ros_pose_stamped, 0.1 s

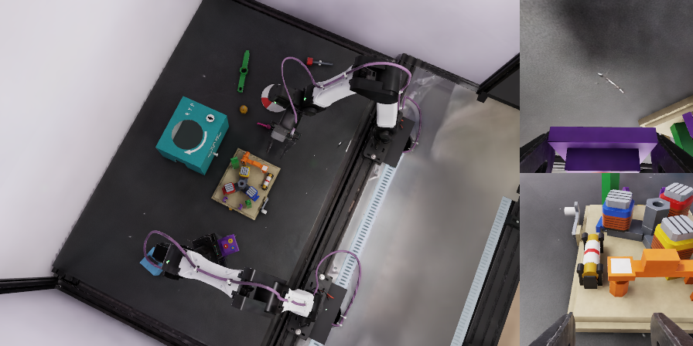R 299 -76 61, 2 93 -37, 100 -1 3, 40. L 316 269 71, -26 -44 -86, 70 -70 14, 53. Camera 192 275 1369, 9 -20 -98, -90 -43 0
right_pose: {position: {x: 0.2986, y: -0.0760, z: 0.0613}, orientation: {x: -0.581, y: -0.587, z: -0.410, w: 0.387}}
right_gripper: {position: 0.0404}
left_pose: {position: {x: 0.3162, y: 0.2687, z: 0.0709}, orientation: {x: 0.898, y: 0.352, z: -0.211, w: 0.161}}
left_gripper: {position: 0.0534}

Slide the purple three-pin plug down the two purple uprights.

right_pose: {position: {x: 0.2986, y: -0.0761, z: 0.0614}, orientation: {x: -0.581, y: -0.587, z: -0.409, w: 0.387}}
right_gripper: {position: 0.0397}
left_pose: {position: {x: 0.3205, y: 0.2531, z: 0.0874}, orientation: {x: 0.929, y: 0.241, z: -0.171, w: 0.224}}
left_gripper: {position: 0.0120}
